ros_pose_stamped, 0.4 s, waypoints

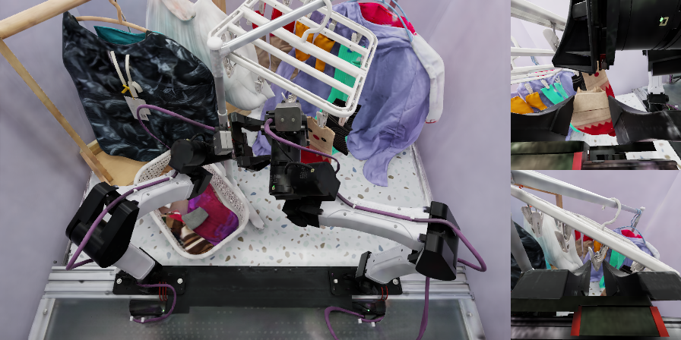R 279 -62 440, 95 -6 30, -12 -98 18, 22. L 253 -38 352, 1 -91 41, -94 -15 -32, 69. Camera -165 16 957, 49 -1 -87, 0 -100 1
right_pose: {position: {x: 0.2795, y: -0.0617, z: 0.4404}, orientation: {x: 0.591, y: 0.037, z: 0.799, w: 0.102}}
right_gripper: {position: 0.0225}
left_pose: {position: {x: 0.2528, y: -0.0380, z: 0.3517}, orientation: {x: 0.311, y: -0.444, z: 0.691, w: 0.478}}
left_gripper: {position: 0.0689}

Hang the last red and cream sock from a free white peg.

right_pose: {position: {x: 0.2796, y: -0.0616, z: 0.4402}, orientation: {x: 0.591, y: 0.037, z: 0.799, w: 0.103}}
right_gripper: {position: 0.0123}
left_pose: {position: {x: 0.2681, y: -0.0496, z: 0.3682}, orientation: {x: 0.279, y: -0.428, z: 0.732, w: 0.451}}
left_gripper: {position: 0.0577}
